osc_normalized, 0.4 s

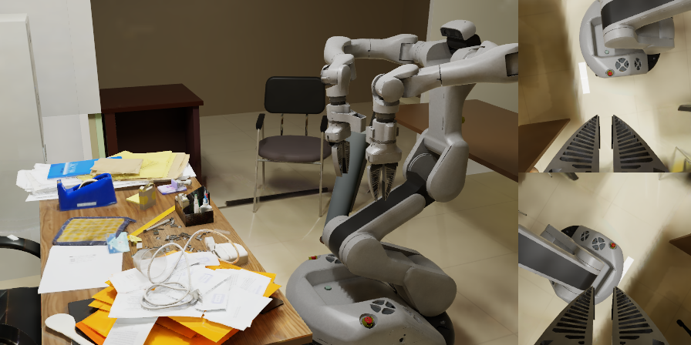R 197 76 145, -7 9 -99, 83 55 -1, 30. L 204 347 159, -2 -1 -100, -99 12 2, 20. Base. Camera 1065 1747 818, -30 -89 -34, -95 32 0

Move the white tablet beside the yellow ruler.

[-0.310, 0.306, 0.032, -0.120, -0.102, 0.372, 0.47, 0.045, -0.001, 0.051, 0.007, -0.029, -0.010, 0.67, 0.000, 0.000, 0.000]
